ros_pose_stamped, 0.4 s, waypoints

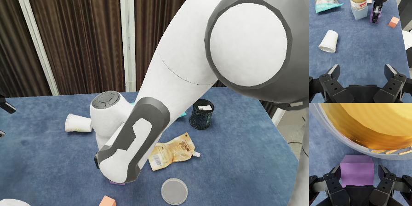R 344 77 27, -1 -3 -100, -16 -99 3, 70. L 398 384 222, 4 -50 -86, -100 -8 0, 85. Camera -57 -3 722, 73 -5 -68, -4 -100 3
right_pose: {position: {x: 0.3440, y: 0.0769, z: 0.0270}, orientation: {x: 0.997, y: -0.078, z: -0.004, w: 0.014}}
right_gripper: {position: 0.0698}
left_pose: {position: {x: 0.3980, y: 0.3838, z: 0.2221}, orientation: {x: 0.710, y: -0.654, z: 0.192, w: 0.179}}
left_gripper: {position: 0.0849}

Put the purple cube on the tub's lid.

right_pose: {position: {x: 0.3442, y: 0.0809, z: 0.0310}, orientation: {x: 0.997, y: -0.079, z: 0.000, w: 0.004}}
right_gripper: {position: 0.0466}
left_pose: {position: {x: 0.3976, y: 0.3837, z: 0.2223}, orientation: {x: 0.711, y: -0.654, z: 0.191, w: 0.176}}
left_gripper: {position: 0.0850}
